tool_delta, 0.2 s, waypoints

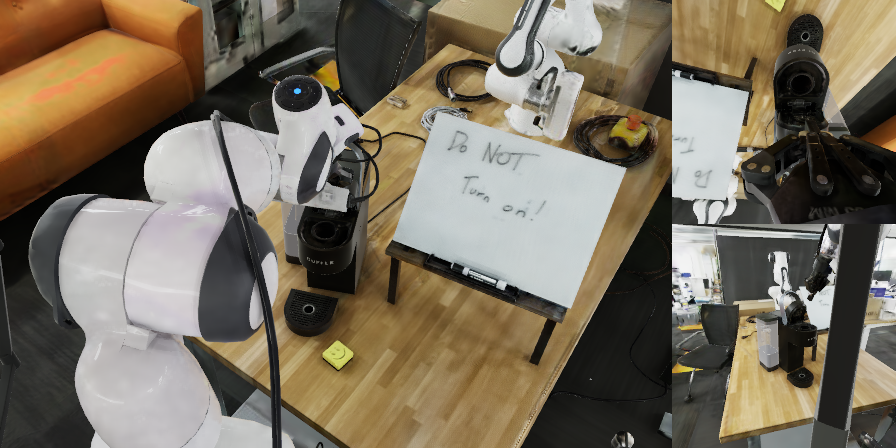R -23 807 886, 9 91 41, -98 0 22, 0. Camera 1219, 0 72 70, 100 0 0

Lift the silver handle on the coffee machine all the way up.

R509496473500500500540
